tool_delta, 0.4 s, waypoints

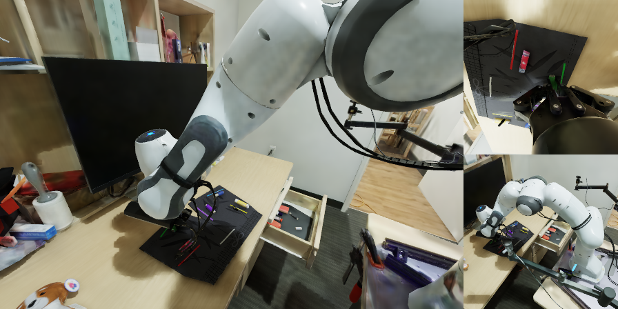R -159 500 444, 5 99 14, -96 1 28, 14. Camera 526, 3 45 89, 100 -6 0

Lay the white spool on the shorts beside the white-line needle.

R491488473500500499516
